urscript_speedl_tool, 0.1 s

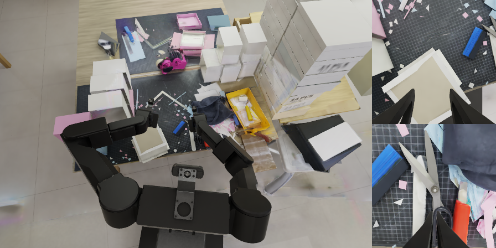R 80 1212 590, -4 99 16, 98 0 20, 5. L -170 1070 557, 5 95 30, 98 0 -18, 46. Camera 1266, 1 89 46, 100 -2 0

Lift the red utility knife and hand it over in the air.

speedl(in_tool([0.000, -0.006, -0.003, 0.02, 0.01, -0.01]), a=5) # right
rq_move(241) # right
speedl(in_tool([0.000, 0.000, 0.000, 0.00, 0.00, 0.00]), a=5) # left
rq_move(137) # left
